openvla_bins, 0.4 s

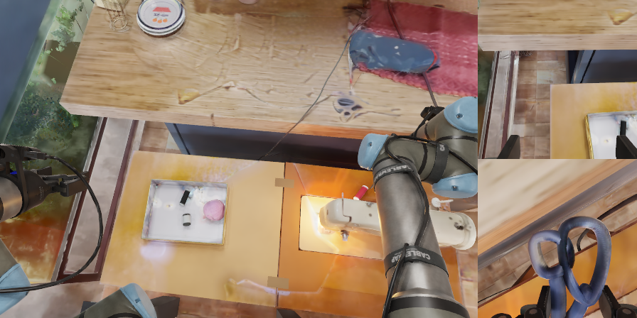R 473 1 878, 9 28 96, 82 53 -23, 47. L -387 32 684, 11 -20 97, 99 11 -9, 87. Camera 985, -4 -35 -94

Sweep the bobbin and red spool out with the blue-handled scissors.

127 76 122 129 141 163 19 128 128 128 128 128 128 255
